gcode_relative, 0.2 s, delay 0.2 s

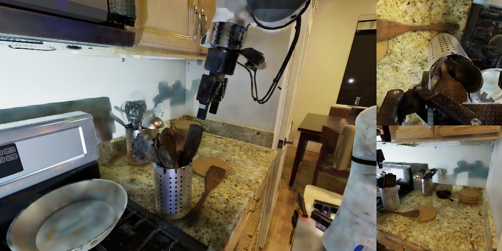R 378 162 322, 15 12 -98, -24 97 8, 88. Camera 120 567 452, 59 -74 -31, -78 -63 2

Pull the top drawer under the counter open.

G91 G1 X-6.5 Y-18.4 Z-9.5 A1.4 B2.2 C-4.9 S45.5
